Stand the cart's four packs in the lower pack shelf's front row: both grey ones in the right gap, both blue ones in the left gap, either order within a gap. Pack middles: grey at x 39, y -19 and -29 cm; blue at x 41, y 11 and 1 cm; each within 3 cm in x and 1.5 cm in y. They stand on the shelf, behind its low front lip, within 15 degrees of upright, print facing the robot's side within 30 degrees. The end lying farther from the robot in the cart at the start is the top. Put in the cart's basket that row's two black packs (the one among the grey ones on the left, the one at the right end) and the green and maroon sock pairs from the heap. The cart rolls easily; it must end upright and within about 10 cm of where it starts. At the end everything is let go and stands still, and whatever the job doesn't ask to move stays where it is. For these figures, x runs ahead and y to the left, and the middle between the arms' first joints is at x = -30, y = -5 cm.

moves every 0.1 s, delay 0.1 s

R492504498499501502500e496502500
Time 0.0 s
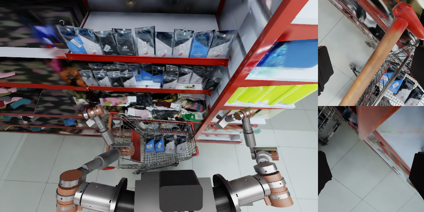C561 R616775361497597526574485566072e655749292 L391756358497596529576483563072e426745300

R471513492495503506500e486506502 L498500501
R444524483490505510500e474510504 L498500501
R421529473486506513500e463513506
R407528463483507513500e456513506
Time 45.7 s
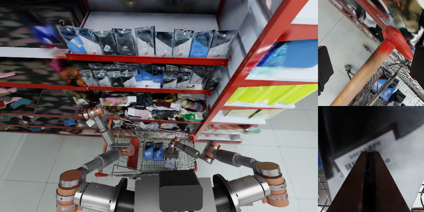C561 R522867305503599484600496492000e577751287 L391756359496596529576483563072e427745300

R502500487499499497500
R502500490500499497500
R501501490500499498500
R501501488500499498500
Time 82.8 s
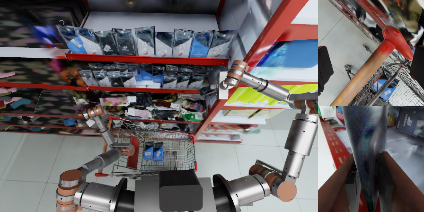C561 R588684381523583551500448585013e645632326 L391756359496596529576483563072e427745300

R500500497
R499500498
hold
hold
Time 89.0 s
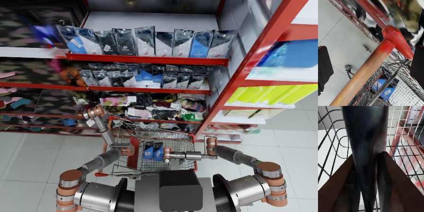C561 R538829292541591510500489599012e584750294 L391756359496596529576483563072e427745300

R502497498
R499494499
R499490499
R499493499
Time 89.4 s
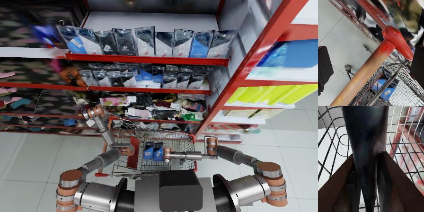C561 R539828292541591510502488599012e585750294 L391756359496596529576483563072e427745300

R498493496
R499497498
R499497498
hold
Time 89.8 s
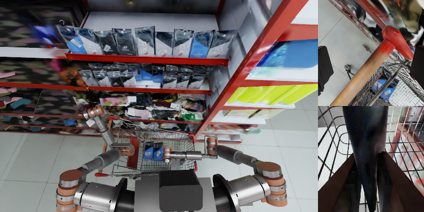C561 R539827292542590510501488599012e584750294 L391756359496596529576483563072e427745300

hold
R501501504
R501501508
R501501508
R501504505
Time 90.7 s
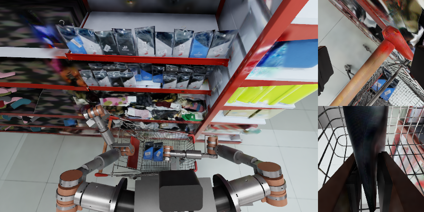C561 R539829294541591508502490599012e585750295 L391756359496596529576483563072e427745300

R501505500
R500505500
R500505500
R501504500
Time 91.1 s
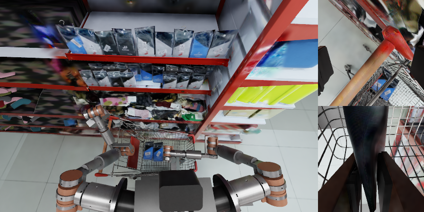C561 R539831294541591508502490599012e585750294 L391756359496596529576483563072e427745300

R501503500
R500503500
R500503499
R501502499
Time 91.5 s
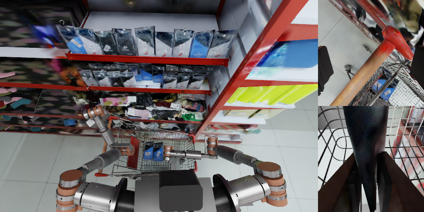C561 R540833294541591508502490599012e585750294 L391756359496596529576483563072e427745300

R501502500
R500503500
R500503500e500503494
R501502500e501503494
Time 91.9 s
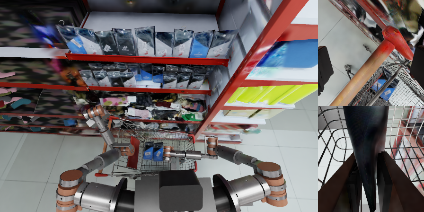C561 R540834294541591508502490599012e585751293 L391756359496596529576483563072e427745300

R500502498
R500503499
R500503500
R500502500
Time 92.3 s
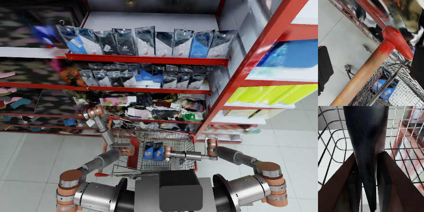C561 R540835294541591508502490599012e585751292 L391756359496596529576483563072e427745300

R500502500
R500502500
hold
hold
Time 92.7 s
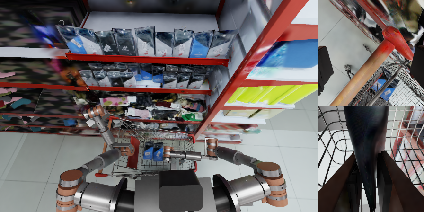C561 R539835294541591508502490599012e584751292 L391756359496596529576483563072e427745300

hold
hold
R501500500500499500517
R500500500500500500517
R500500500500500500506
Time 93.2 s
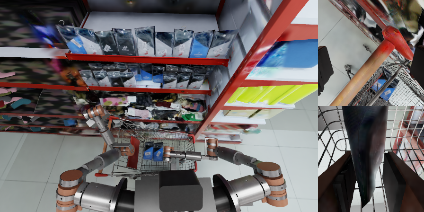C561 R540835294541591508502490600026e585751292 L391756359496596529576483563072e427745300

hold
hold
hold
R500498500500500500514
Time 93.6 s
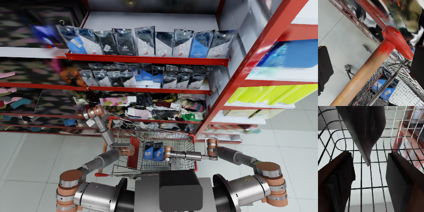C561 R540835294542591508502490600029e585751292 L391756359496596529576483563072e427745300

R500496500500500500514
R499492500500500500512
R498488500500500500508
R498486501
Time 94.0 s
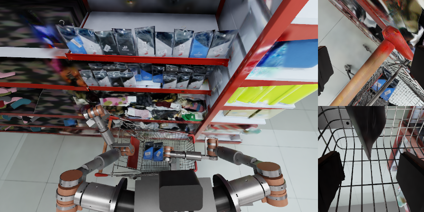C561 R540833294542591508502490600049e585751292 L391756359496596529576483563072e427745300

R498486501
R498492501
R498492500
R499488500
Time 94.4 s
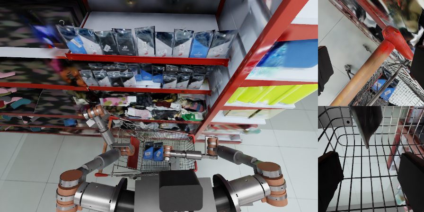C561 R539828294542590508502490600050e585750294 L391756359496596529576483563072e427745300

R499492501
R499498501
R500500500
hold
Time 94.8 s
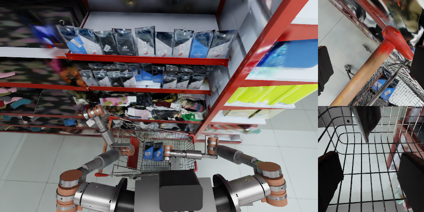C561 R539826294541591508501490600050e586749297 L391756359496596529576483563072e427745300

R504494515e503497507
R513479552501500498500e511489524
R525459590e518479541
R531443607502500499500e524471549
R531439598e523469544
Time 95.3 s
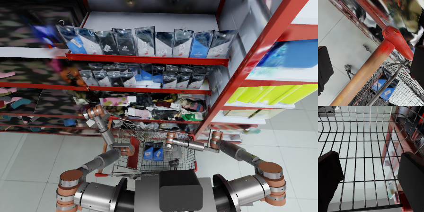C561 R547811325544590509500490599050e590743307 L391756359496596529576483563072e427745300

R522455565e515477529
R509481526e507490512
R502496505
hold
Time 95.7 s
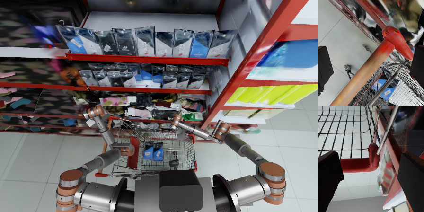C561 R552799342544589510501488599051e595736317 L391756359496596529576483563072e427745300

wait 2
R502500507499501502500e505500501
R509498528497501507500e515499506
R521493553496501513500e528496510
R535487572497502516500e537494513
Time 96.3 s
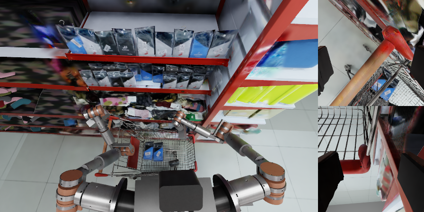C561 R553799350536593507501492600051e599736318 L391756359496596529576483563072e427745300

R544481579501502516500e539491513
R544478570504502514500e535491511
R532483546504501509500e523494506
R515493518502501503500e509498502
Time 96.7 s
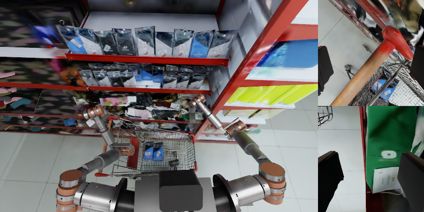C561 R570790382515599508504491599051e612733323 L391756359496596529576483563072e427745300

R504499503
hold
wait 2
L503500502e500500500
L513500507500503500500e499501500
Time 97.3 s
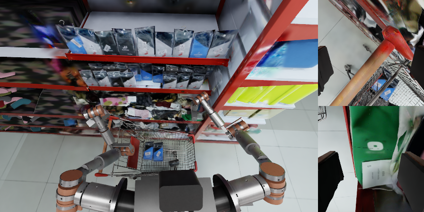C561 R570790383514599509505491599051e614733324 L391756359496596529575483564072e426745300

L527501512499506500500e498502499
L541504515498508501500e498503499
L553507514497511501500e498504498
L562512509495512501500e498504498
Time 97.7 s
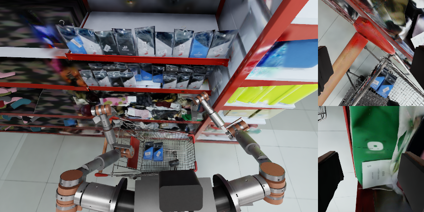C561 R570790383514599509505491599051e614733324 L404757364499596528581485557072e426746299

L568517502494512502500e498504497
L572522492492513503500e499505496
L571527481491513505500e500505496
L565530472490511506500e500505496
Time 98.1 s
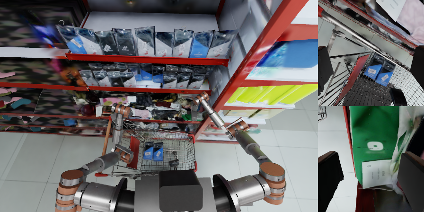C561 R570790383514599509505491599051e614733324 L437767363500599516591494541072e425748298

L557533464490510507500e501505495
L548532461491509507500e501505495
L538530460492507507500e501504495
L527526464493505507500e501503496
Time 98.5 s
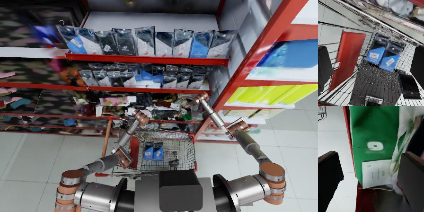C561 R570790383514599509505491599051e614733324 L459780348491600503595507530072e426750296

L518519473495504506500e501502497
L510511484498503503500e501502498
L503504494e500501498
hold
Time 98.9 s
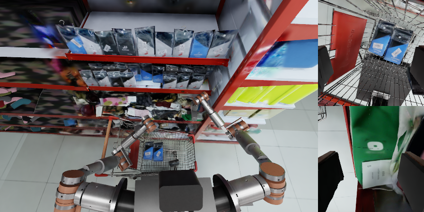C561 R570790383514599509505491599051e614733324 L464785341486599499596514526072e426751295

hold
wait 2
L503503500e501500500
L511512500500502500500e502500500
L520524499500504500500e503499500
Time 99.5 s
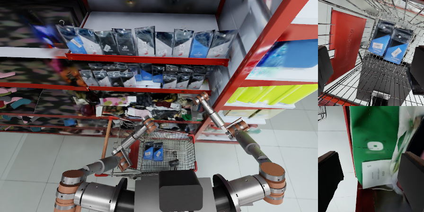C561 R570790383514599509505491599051e614733324 L465787341486599499596513525072e426751295

L528535497500506500500e505499499
L533544494500507500500e506499499
L534551491500507500500e507499499
L531558487499507500500e508499498
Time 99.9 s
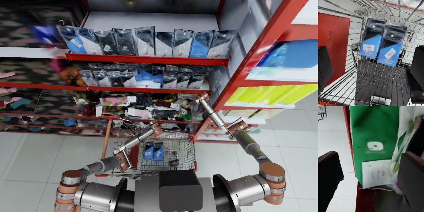C561 R570790383514599509505491599051e614733324 L478803340487599501598512517072e428751294

L528562484500507500500e508499498
L522562483500507500500e508499497
L514560483500506500500e507499497
L508555484500505500500e506499497
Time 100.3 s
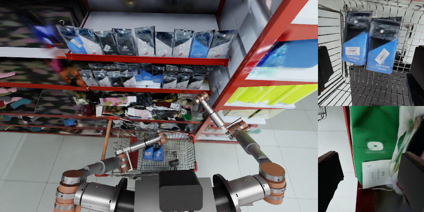C561 R570790383514599509505491599051e614733324 L490832334489599502599511506072e432750293

L502548486501504500500e506499498
L499540489501503500500e504500498
L498529492e505499498
L497516496e503500499
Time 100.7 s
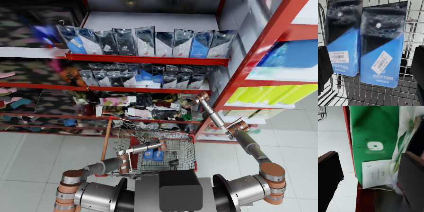C561 R570790383514599509505491599051e614733324 L491849329489599504599511501072e434750293

L499505498e500500499
hold
hold
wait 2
L501505498499501497460
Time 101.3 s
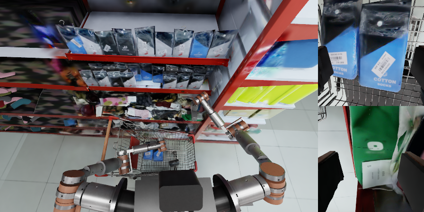C561 R570790383514599509505491599051e614733324 L490850329489599504599511501072e433750292

L501510496499501495460
L499512494498500494460
L500511494498500494463e491512484
L499511495498500494478e493512483
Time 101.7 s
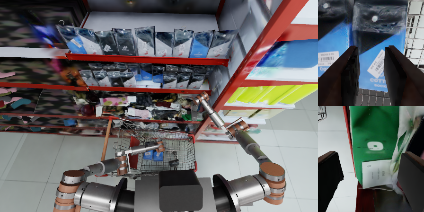C561 R570790383514599509505491599051e614733324 L491854327496600502600504500011e430752291

L500512492497499494500
L500511493498499494500
L500511494498500494500
L499512494498500494500
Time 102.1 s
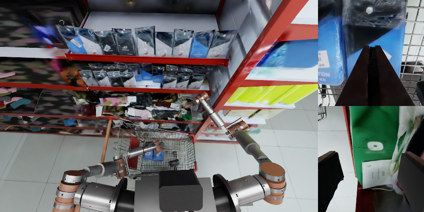C561 R570790383514599509505491599051e614733324 L492859324507600499600493501000e427756286

L500511495498499494500
L499511494498500495500
L500511494498500494500
L500511495498500494500
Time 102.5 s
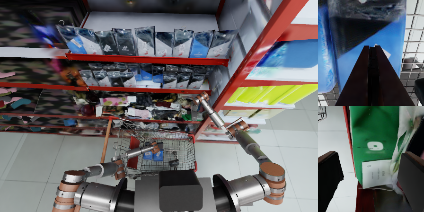C561 R570790383514599509505491599051e614733324 L493864322517598497599483501000e424758284

L499512494498500495500
L500512496499500497500
L500512499
L501506497499499501500
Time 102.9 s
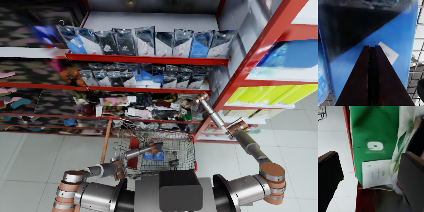C561 R570790383514599509505491599051e614733324 L492869320521598495598479502000e423759283

L502501494498498502500
L503500492
L503500490498499501500
L501500488497499502500
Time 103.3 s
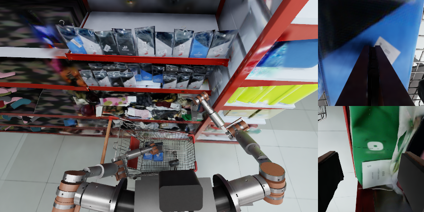C561 R570790383514599509505491599051e614733324 L493869317520598493598481504000e425758283

L502500488498499502500
L501500488498499502500
L501500486498499502500
L502500486498499501500
